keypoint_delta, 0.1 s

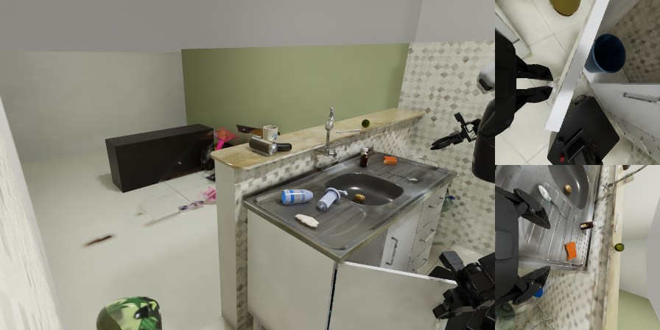R 1086 519 1640, -67 57 47, 57 0 82, 92. L 651 828 726, -4 93 38, 100 1 8, 11. Camera 1346, 0 36 93, 100 0 0

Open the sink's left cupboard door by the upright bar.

L499500500515500501484500499
